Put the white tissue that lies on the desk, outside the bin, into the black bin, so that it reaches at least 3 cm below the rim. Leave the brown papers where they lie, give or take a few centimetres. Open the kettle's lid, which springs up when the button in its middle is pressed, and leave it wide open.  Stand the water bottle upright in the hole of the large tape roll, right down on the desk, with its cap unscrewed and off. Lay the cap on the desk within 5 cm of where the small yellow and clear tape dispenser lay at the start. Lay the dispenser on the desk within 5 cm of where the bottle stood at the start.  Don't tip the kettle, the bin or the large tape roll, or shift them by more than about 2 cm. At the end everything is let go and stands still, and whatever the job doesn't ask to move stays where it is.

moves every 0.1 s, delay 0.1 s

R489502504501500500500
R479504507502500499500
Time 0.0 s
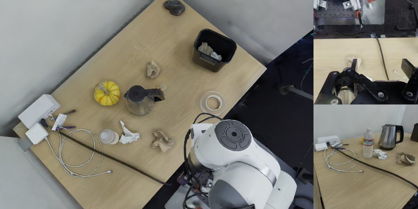C578 R527690233491596473435474429088e628622178

R465506511503500499500
R455507514503500498500
R449506516503500497500
R460502512
R458502512502500498500
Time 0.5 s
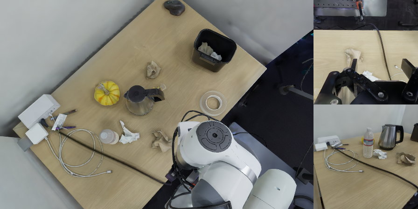C578 R516694237492597478435478427088e621617183

R455501513502500498500
R450502515503501499500
R458501512
R457503513502501498500
R455503515503500498500
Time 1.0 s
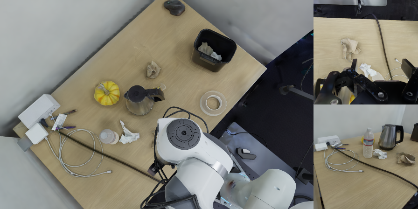C578 R502696241493598481434481427088e609612191

R450503517504500498500
R459502515504500498500
R458503516504500497500
R455504517504500497500
R450504519505500497500
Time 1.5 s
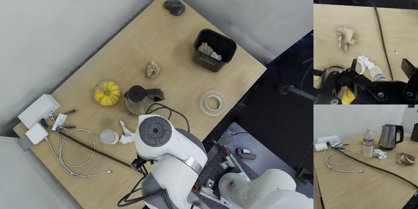C578 R488698246494599485434485426088e596610198

R458503515504500498500
R457504516504500498500
R455504517504501498500
R450504519505501498500
R458503516504501498500
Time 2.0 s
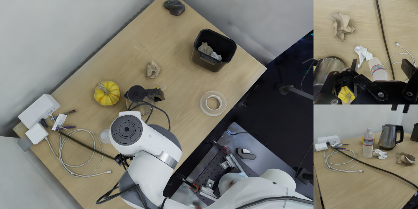C578 R474700250496599489434489426088e584610205

R456504516504500498500
R454505517504500498500
R449505519505500498500
R457504515504500498500
R457507515504501498500
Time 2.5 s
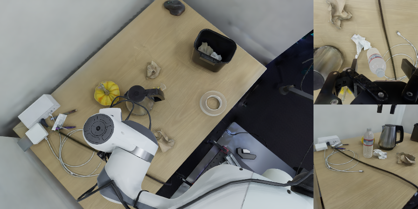C578 R460703255498600494434494425088e572612212

R460508515503501499500
R462508514503501499500
R466507513503500499500
R470505512503500499500
R475505509503500499500
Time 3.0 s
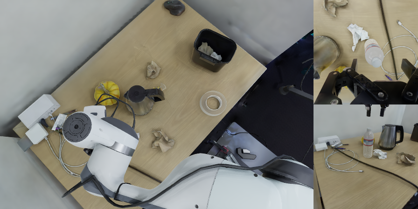C578 R450707259499600497434497425088e562616218

R480505508
R484505506
R487504506
R488504505503501499500
R488504505503501500500
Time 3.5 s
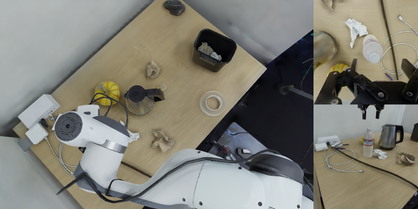C578 R446710260500600498434498425088e557619220

R488504504
R490502504
R492499504
R493497504
R494496504
